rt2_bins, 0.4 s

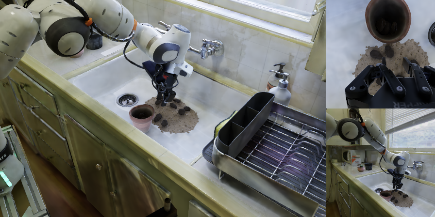R 660 23 117, -19 11 -97, 13 99 9, 41. Camera 91 -843 918, 43 64 -63, 83 -56 0

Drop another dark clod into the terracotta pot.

0 122 133 94 127 127 128 131
